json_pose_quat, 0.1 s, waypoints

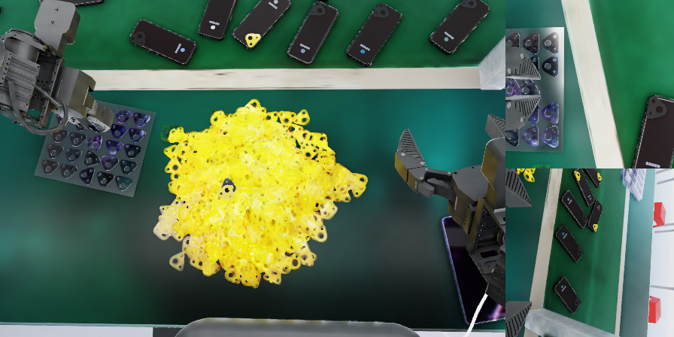R 372 -225 139, 80 14 -58, 18 -98 0, 108. L 409 304 24, 0 0 -100, -21 -98 0, 21. Camera 153 3 870, 20 5 -98, 1 -100 -4
{"right": {"position": [0.372, -0.225, 0.139], "rotation": [0.040, -0.886, -0.080, -0.454], "gripper": 0.108}, "left": {"position": [0.409, 0.304, 0.024], "rotation": [0.001, -0.995, 0.105, -0.002], "gripper": 0.021}}

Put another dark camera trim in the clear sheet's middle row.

{"left": {"position": [0.409, 0.303, 0.020], "rotation": [0.002, -0.994, 0.106, 0.001], "gripper": 0.015}}
